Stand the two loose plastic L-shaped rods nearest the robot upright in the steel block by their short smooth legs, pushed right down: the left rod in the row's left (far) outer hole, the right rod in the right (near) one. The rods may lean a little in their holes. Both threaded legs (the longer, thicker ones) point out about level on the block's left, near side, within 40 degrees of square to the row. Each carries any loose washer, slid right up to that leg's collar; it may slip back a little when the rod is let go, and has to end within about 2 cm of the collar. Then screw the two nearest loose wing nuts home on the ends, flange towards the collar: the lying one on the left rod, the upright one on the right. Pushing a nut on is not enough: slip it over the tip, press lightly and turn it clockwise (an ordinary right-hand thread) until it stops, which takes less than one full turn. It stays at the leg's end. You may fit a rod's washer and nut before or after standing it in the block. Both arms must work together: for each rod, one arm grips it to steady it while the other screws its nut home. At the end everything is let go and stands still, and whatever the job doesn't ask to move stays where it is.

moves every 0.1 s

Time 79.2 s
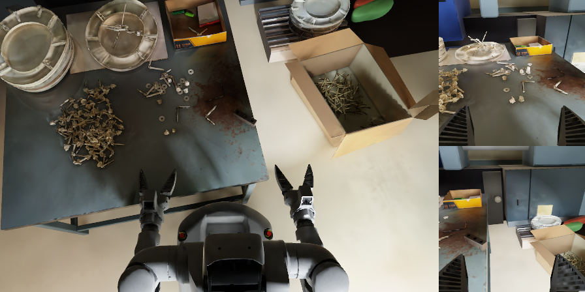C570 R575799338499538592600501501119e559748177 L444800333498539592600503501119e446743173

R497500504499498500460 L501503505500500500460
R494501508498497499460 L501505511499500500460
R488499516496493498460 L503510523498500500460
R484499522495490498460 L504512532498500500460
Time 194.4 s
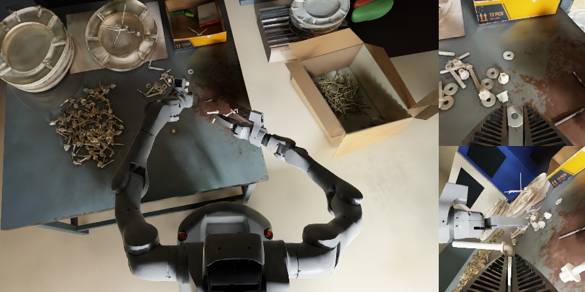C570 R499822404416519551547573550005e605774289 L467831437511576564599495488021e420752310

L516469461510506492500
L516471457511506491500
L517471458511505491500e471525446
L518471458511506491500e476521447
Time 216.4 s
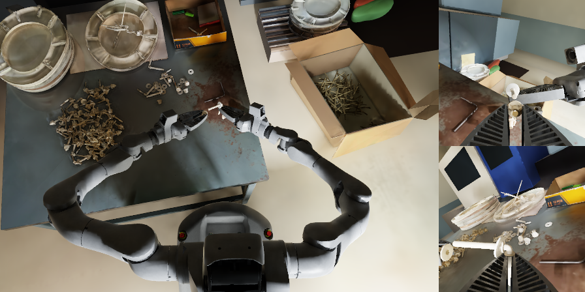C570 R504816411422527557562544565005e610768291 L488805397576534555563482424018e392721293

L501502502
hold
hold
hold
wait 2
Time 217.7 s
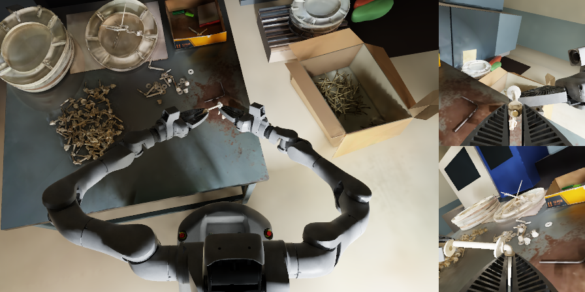C570 R504816411422527557562544565005e610768291 L489804399575537555564482425018e392719294

L505495504499500501500
L505498503
L505499503
L504500503
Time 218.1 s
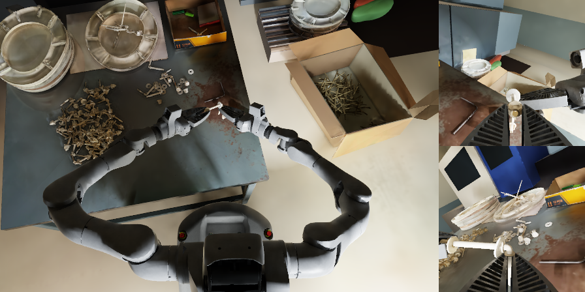C570 R504816411422527557562544565005e610768291 L491803400574538555564482426018e392719295

L503501503
L503501502
L503501501
hold
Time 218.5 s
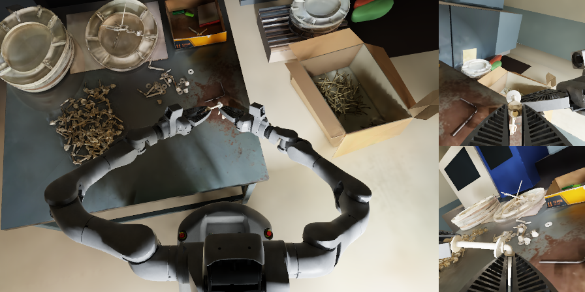C570 R504816411422527557562544565005e610768291 L492803401574538555564482426018e393719296

hold
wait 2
L501500501500500500509
L502501501
L503502502
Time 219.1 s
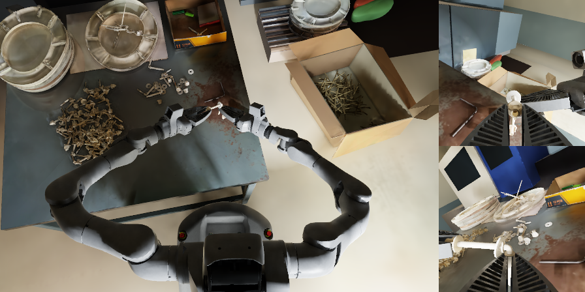C570 R504816411422527557562544565005e610768291 L493804401574538555564482426018e393719296

L504502503
L503502502
L503501502
L502501502
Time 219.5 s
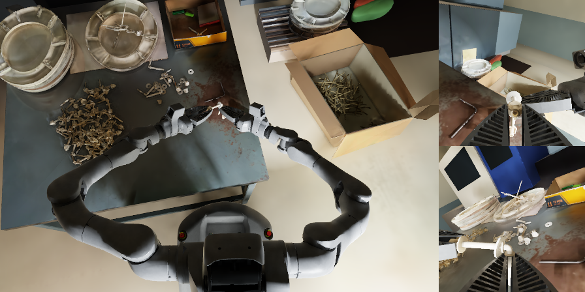C570 R504816411422527557562544565005e610768291 L494804402574538555564482426018e394720297

L502501501511506508500
L501500501522512516500
L500500501530517522500
L500500501534520525500
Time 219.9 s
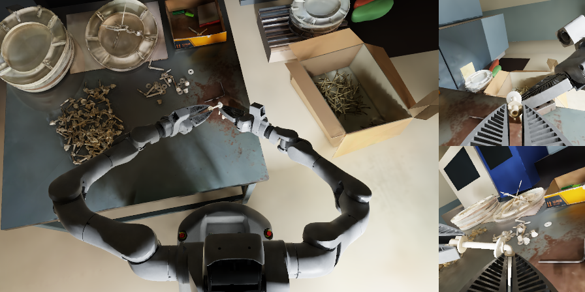C570 R504817411422527557562544564005e610768291 L494805402575539554553515416018e395720298

L500499501536521526500
L500499501536521526500
L500499501536520526500
L500499501536520526500e500500499
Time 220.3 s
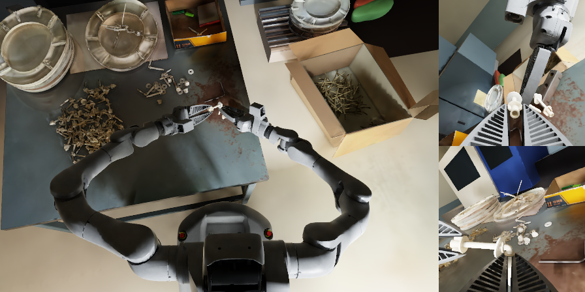C570 R504816411422527557562544565005e610768291 L494805403575541552504575434018e396718300

L500499500536521526500e498500498
L500501499535520525500
L500501499535520526500
L500499500535521527500
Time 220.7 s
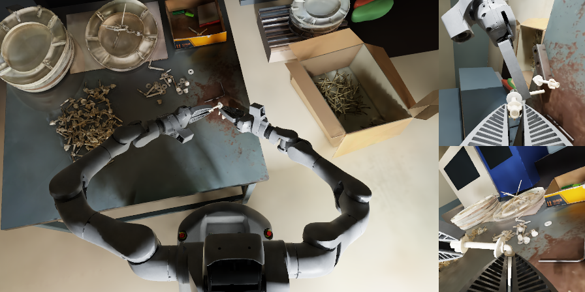C570 R504817411422527557562544564005e610768291 L494805403574544552458589484018e396718300

R500498501 L501497500536521526500
R500498501 L501498500536520526500e496500494
L500498500528516520500e496502494
L500501499520511515500
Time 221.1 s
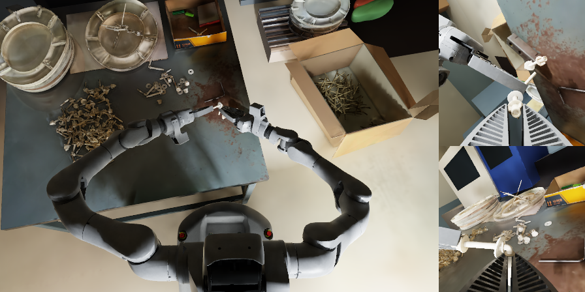C570 R504817411422527557562544565005e610768291 L494804403572545552433566534017e395717299

L500501499511506508500
L500500499503502502500
hold
hold
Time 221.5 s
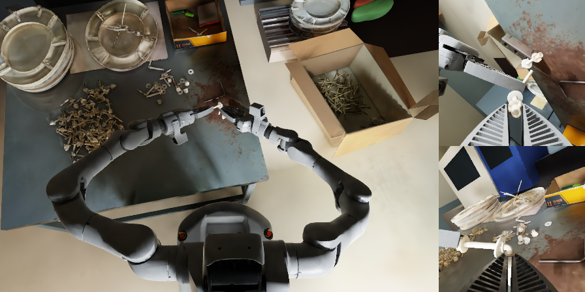C570 R504817411422527557562544565005e610768291 L494804403572545553432561540017e395717298

L499502499
L499502499
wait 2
L500501500509505506500
L500501500517509512500
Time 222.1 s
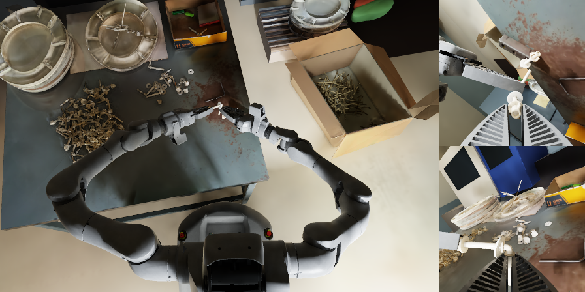C570 R504817411422527557562544564005e610768291 L494804403572545553431553549017e395717298

L500500500517509512500
L500499500514508511500
L500499501508504506500
L500499501502501502500
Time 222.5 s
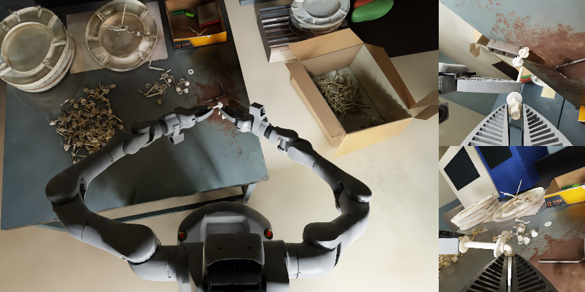C570 R504817411422527557562544564005e610768291 L494804403571546553430536562018e394717298

hold
hold
hold
hold
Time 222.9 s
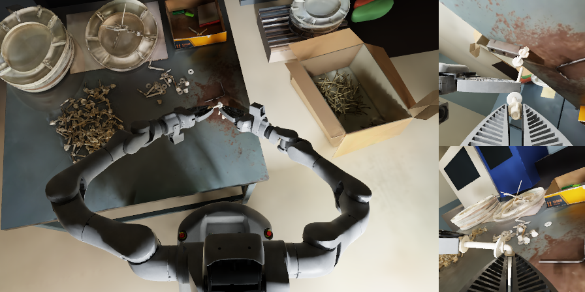C570 R504817411422527557562544565005e610768291 L494804403571546553430536562018e394717298

L500500500501500500520
L500500500501500500520
L501499500500500500512
hold
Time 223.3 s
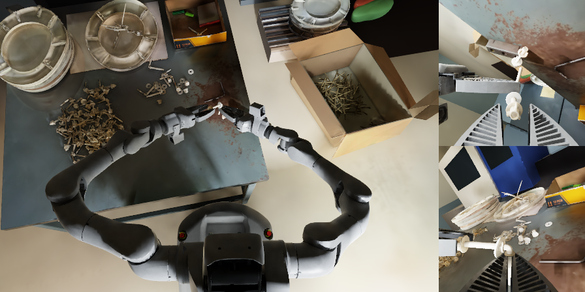C570 R504816411422527556562544565005e610768291 L494804403571546554430535562036e394716298

hold
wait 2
L497497498
L495496496
L488492494
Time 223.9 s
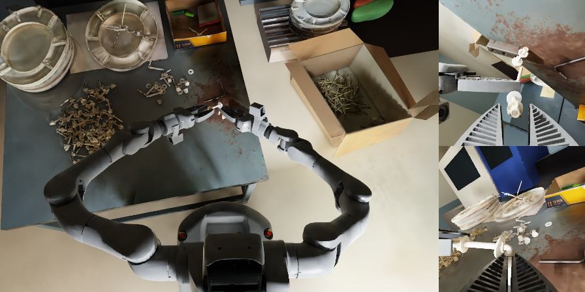C570 R504816411422527557562544565005e610768291 L493803402571546554430536562036e393716296

L483489492
L476484494
L472480496
R504501498500499498495 L473480500
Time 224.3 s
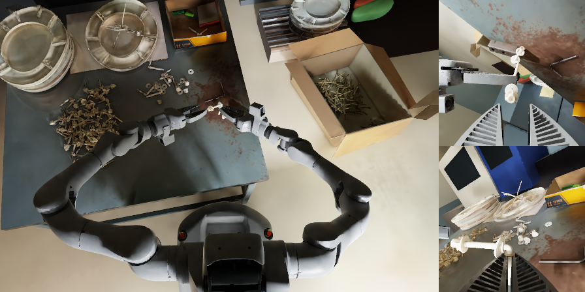C570 R504816411422527557562544565005e611768291 L484797399571546553430536562036e390712290

R509503496501499497495 L476481503
R521506490502498493495 L483486503
R530509485502497490495 L487491504
R535512482502497489495 L493495503
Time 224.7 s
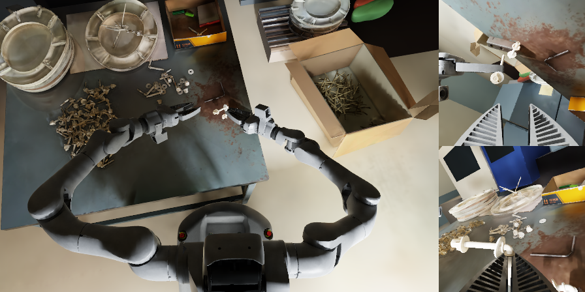C570 R513817408423532556564536568005e617764288 L479793399571546553430536562036e388710286

R536511483503497489495 L496498502
R533511484502497490495 L498499501
R533512483502497490495 L498499501
R534512483502497489495 L499499501
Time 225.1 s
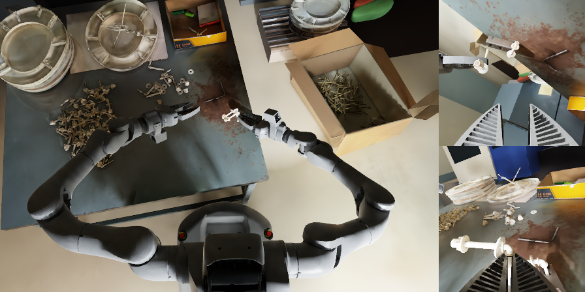C570 R526820402426540554566524571005e624758283 L479793400571546553430536562036e388710286

R533511483502497490495
R533511483502497490495e513490483
R533511483502497490495e512491483
R530515481501497490495
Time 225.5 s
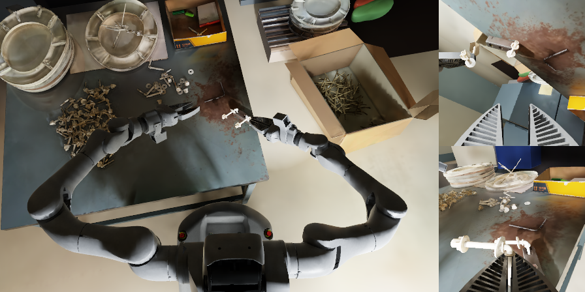C570 R538823397430547554565512575005e629754278 L479792400571546554430536562036e388710286

R521513486500498493495
R517507490500499495495
R516508490500498495495
R515508490500498495495
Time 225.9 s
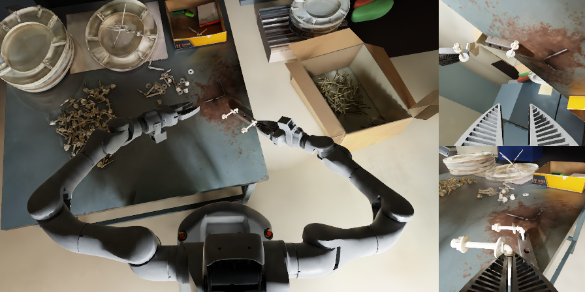C570 R544824394432551553564507576005e632751275 L479792400571546554430536562036e388710286

R513507492500499496495
R510507492500499497495
R508507493
R506505493500499498495
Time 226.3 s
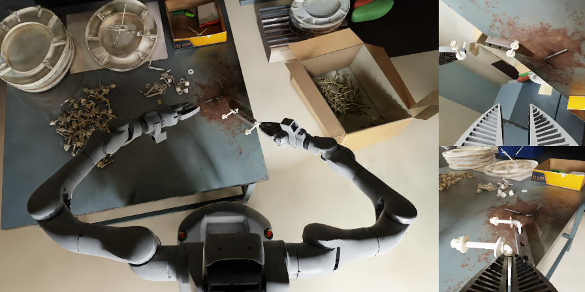C570 R548825393434553553564503577005e633749273 L479792400571546554430536562036e388710286

R506505494
R506506494500499498495e500503494
R506506494500499498495e500504494
R505512490 Le501495503
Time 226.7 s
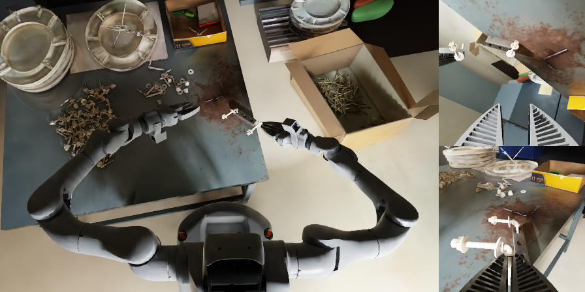C570 R550825392434553553563501577005e633749272 L478793399571547553430536562036e388710286

R503511491 Le501495503
R502505496 L501492504
R501503497 L501498501
R501503497 L500505497
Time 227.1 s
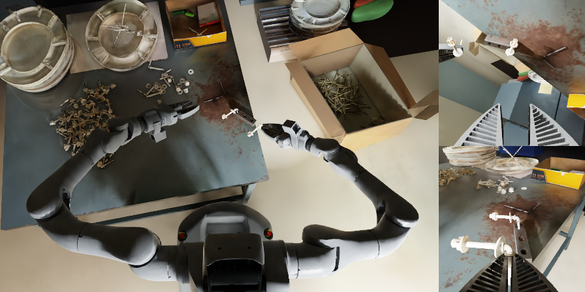C570 R551826391434554553563501577005e633749271 L478792400571546554430535562036e388709286

R501503497 L500504498
R500503498
R500502499
hold
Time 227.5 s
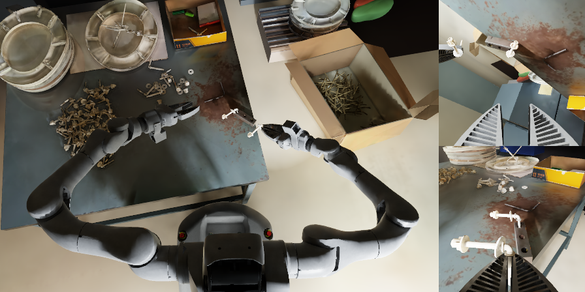C570 R551827391434554552563501578005e633749271 L478792400571546554430535562036e388709287

hold
hold
R498501505502500501495
R495502509503499504495
R490503519506498510495
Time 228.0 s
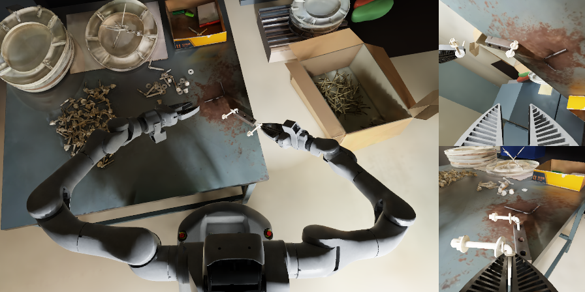C570 R550827394432550553562501578005e631753272 L478792400571546554430536562036e388709287

R487506526508498513495
R489507517506499509495
R488505514505499508495
R489504515505499508495
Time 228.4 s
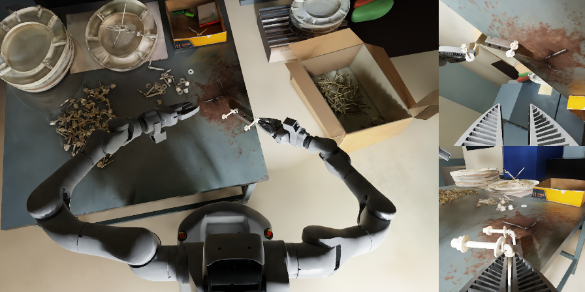C570 R546829401425536555560503580005e623763277 L478792400571546554430536562036e388709287

R490505515505499508495
R490503512504499507495
R494501508502500504495
R495500507502500503495
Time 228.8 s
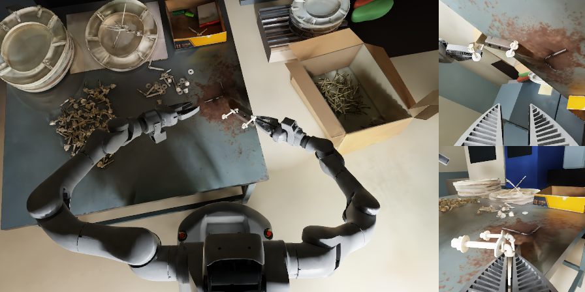C570 R543832404422529556559504581005e615771281 L478792400571546554430536562036e388709287

R496499508502500503495e484512506
R495498509502500503495
R495503504501500503495
R496504503
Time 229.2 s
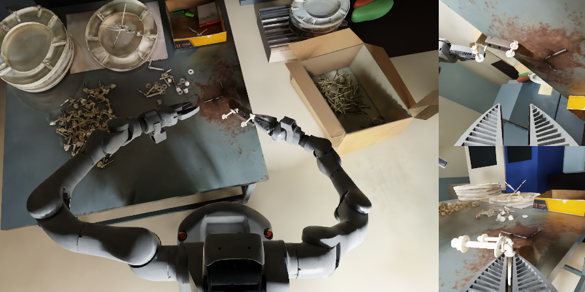C570 R542832407421526556559505581005e609774283 L478792400571546554430536562036e388709287

R497500505502500502495
R497498505
R497497506
R498496506
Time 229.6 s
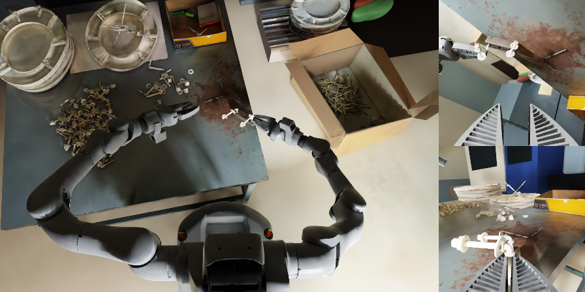C570 R541834407421524556559505581005e606776284 L478792400571546554430536562036e388709287

R499495504
R500495503
R500495503
R500496503
R500496503
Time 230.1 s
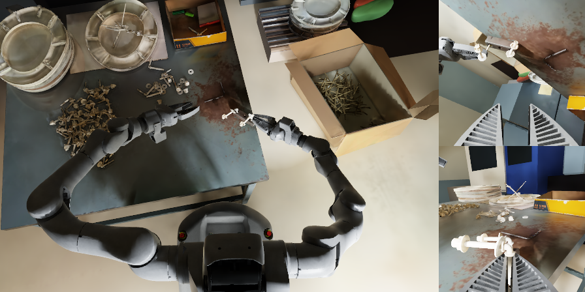C570 R541833408421524556559505581005e606776285 L478792400571546554430536562036e388709287

R500497502
R500498501
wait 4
R501501500
hold
R501503499
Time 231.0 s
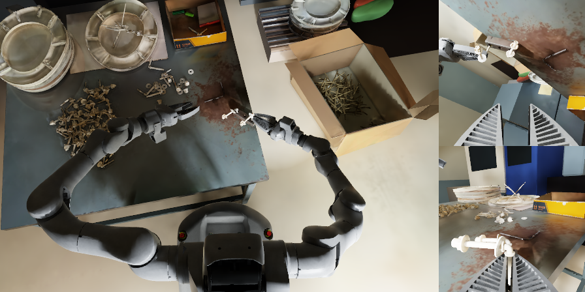C570 R541833408421524556559504581005e606776285 L478792400571546554430536562036e388709287

R500505499
R500506499
R500506500
R500504500
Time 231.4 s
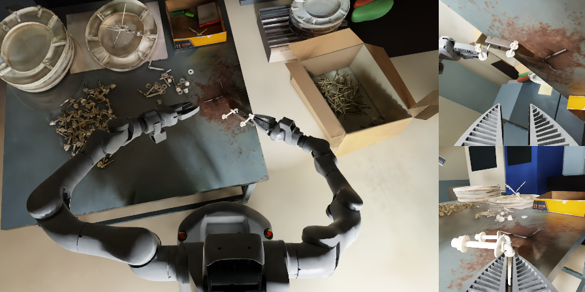C570 R541834408421524556559504581005e604777285 L478792400571546554430536562036e388709287

R499503500
R499502499
hold
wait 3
R500504500
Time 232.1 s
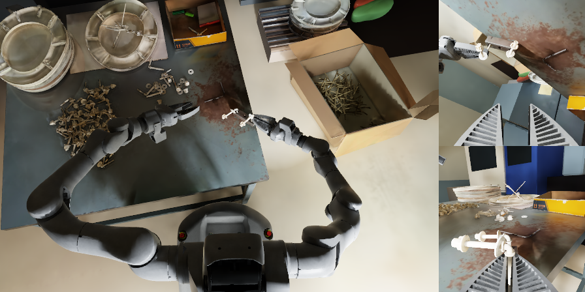C570 R541835408421524556559505581005e603777286 L478792400571546554430536562036e388709287

R500506500500500499495
R499508500503500496495
R499510500506500493495
R499508500505500494495
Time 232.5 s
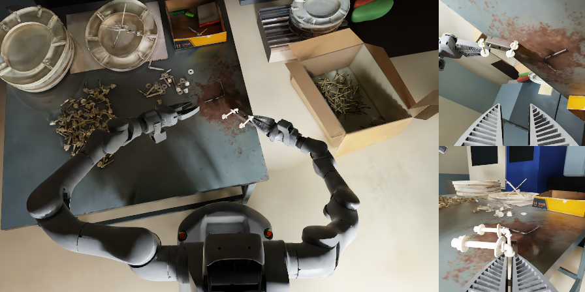C570 R541838408422525557559497581005e602778286 L478792400571546554430536562036e388709287

R500506500503500496495
R500504499501500498514
R500503499
R500502499
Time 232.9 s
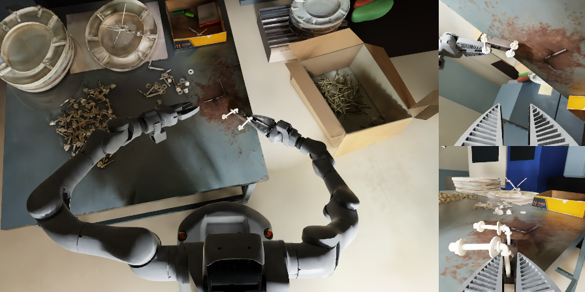C570 R541839408423526558559494581016e602778286 L478792400571546554430536562036e388709287

R500502499500500500492
R500502499500500500490
R500502499500500500495
hold
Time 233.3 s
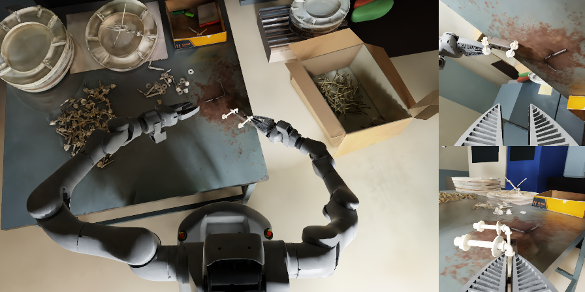C570 R541839408423526558559494581005e602778286 L478792400571546554430536562036e388709287

hold
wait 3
R500500499
hold
R500499500500500500505
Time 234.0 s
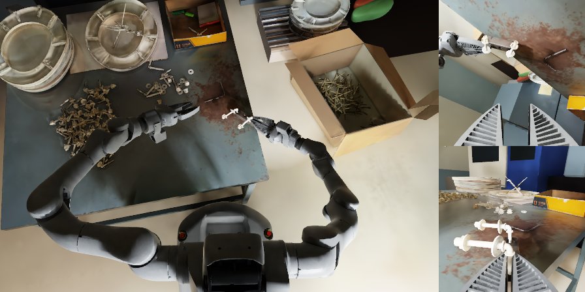C570 R541840408423526558559494581006e602778286 L478792400571546554430536562036e388709287

R500499500500500500505
R500500500500500500505
hold
hold
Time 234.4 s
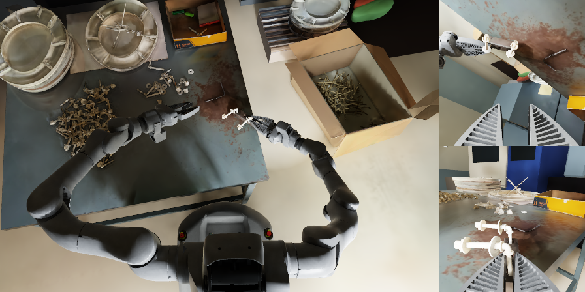C570 R540840408423526558559494581011e602778285 L478792400571546554430536562036e388709287

hold
R502500498
R505500496
R508500494
R511499493
